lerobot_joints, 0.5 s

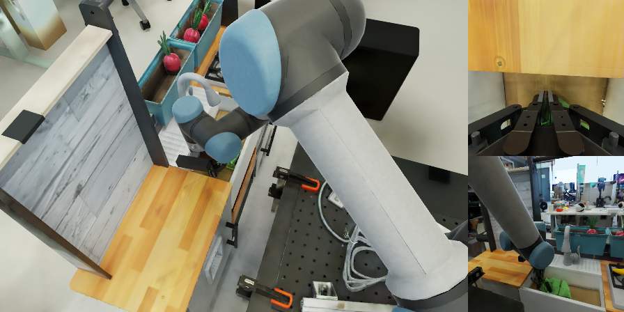R joints -207 -28 95 -148 -96 238, 575 -177 312, -18 -3 -98, 98 8 -18, 4. Camera 314 304 1227, 20 -51 -83, -93 -37 0
{"j1.pos": -207.5, "j2.pos": -28.3, "j3.pos": 94.8, "j4.pos": -148.2, "j5.pos": -96.1, "j6.pos": 238.5, "grip.pos": 5}

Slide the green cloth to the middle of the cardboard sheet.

{"j1.pos": -207.8, "j2.pos": -28.1, "j3.pos": 94.6, "j4.pos": -148.7, "j5.pos": -96.6, "j6.pos": 238.2, "grip.pos": 2}
